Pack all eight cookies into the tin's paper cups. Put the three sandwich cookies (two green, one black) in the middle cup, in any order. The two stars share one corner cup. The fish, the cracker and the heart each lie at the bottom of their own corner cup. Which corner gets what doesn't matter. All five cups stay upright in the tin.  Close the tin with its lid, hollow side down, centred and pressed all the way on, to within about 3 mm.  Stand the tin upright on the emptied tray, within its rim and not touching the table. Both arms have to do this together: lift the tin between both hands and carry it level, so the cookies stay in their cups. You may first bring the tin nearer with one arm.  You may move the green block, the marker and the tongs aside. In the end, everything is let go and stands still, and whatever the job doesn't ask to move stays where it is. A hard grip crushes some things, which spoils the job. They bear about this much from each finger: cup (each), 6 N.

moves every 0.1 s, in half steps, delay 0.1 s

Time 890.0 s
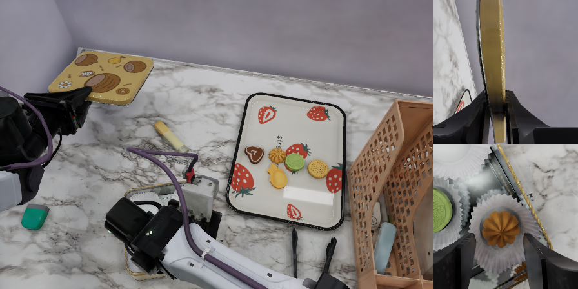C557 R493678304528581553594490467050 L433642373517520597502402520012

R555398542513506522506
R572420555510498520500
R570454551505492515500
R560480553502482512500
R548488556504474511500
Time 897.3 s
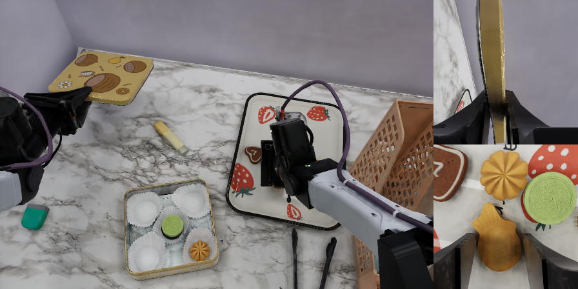C557 R539686347499578563600500502045 L433642373517520597502402520012

R502502498500500500489
R502502498500500500489
R500502498500500500489
R499480496504500501490
R501456496509500502490
R501436496513500503490
R500412502518500507490
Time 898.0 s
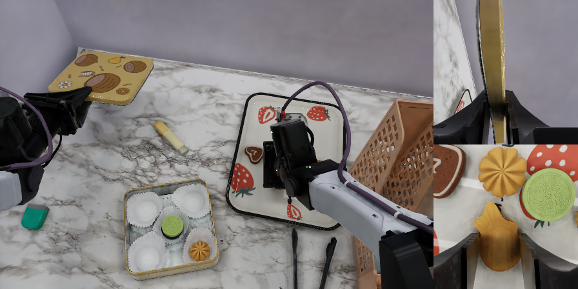C557 R539686346499578563600500502041 L433642373517520597502402520012

R472374504525492511490
R445346501529484514490
R423358493526478515490
R403382485521472512490
R396408482517470511490
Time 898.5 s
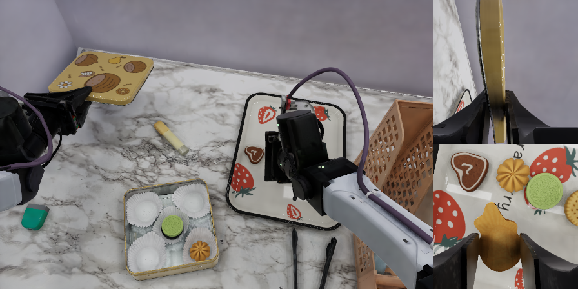C557 R535669344493572569600504506041 L433642373517520597502402520012

R417430492514476507490
R418434496512478508490
R410432500514476509490
R393432497514472509490
R405442497512476510490
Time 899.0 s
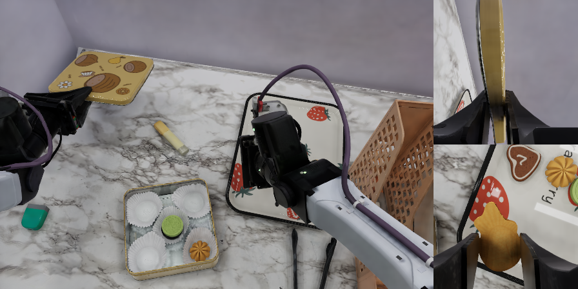C557 R521665339482572567598506520041 L433642373517520597502402520012

R405454495508476509490
R405466495506476507490
R396474491506474507490
R407482492505476505490
R405484487503476505490
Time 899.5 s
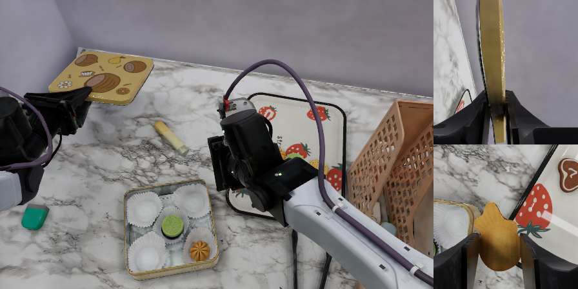C557 R506661335471570565594508534041 L433642373517520597502402520012

R404480491504476507490
R392476491506474507490
R406476490506476507490
R403480487506476507490
R403480485504476507490
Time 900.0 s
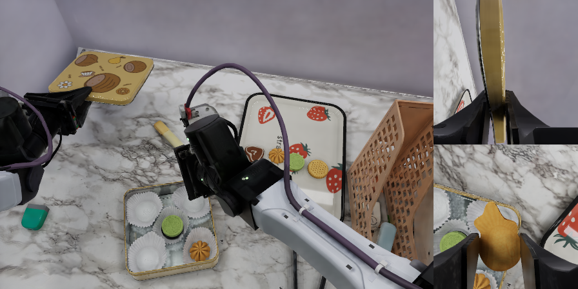C557 R491661331462571559589509545041 L433642373517520597502402520012

R393478485506474509490
R406478489506478509490
R405484483506478509490
R403486483506480509490
R391488483508480509490
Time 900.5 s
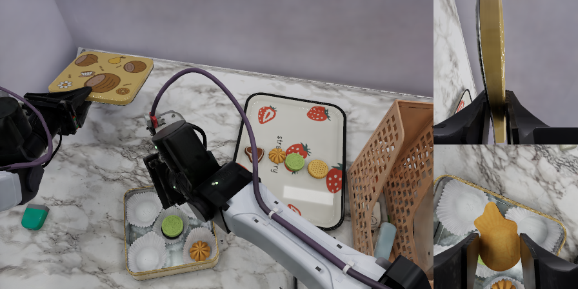C557 R478662328455571554583511555041 L433642373517520597502402520012

R411486485508484509490
R426506488505486505490
R446518495503490504490
R450522504503492504490
R453518501503492504490
